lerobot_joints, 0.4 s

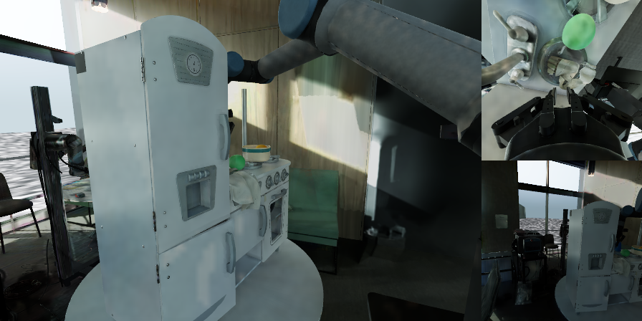R joints -216 -35 42 -79 -82 41, 711 -311 112, -16 30 -94, -97 -22 10, 24. Camera 303 447 207, 38 -91 -17, -92 -38 -1
{"j1.pos": -216.3, "j2.pos": -34.9, "j3.pos": 41.6, "j4.pos": -78.7, "j5.pos": -81.5, "j6.pos": 40.6, "grip.pos": 28}

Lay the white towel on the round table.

{"j1.pos": -215.8, "j2.pos": -35.9, "j3.pos": 51.7, "j4.pos": -87.9, "j5.pos": -81.4, "j6.pos": 41.2, "grip.pos": 28}
